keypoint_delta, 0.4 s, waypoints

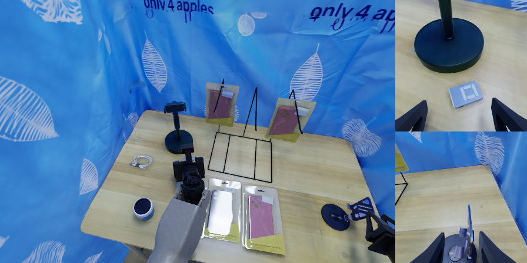R 495 559 175, 20 32 93, 96 12 -25, 36. L -40 659 420, -15 52 84, 98 0 18, 66. Base. Camera 708, 0 75 66, 100 0 0

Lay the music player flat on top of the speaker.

R500500500496500501504501499 L506503513496508494506510494
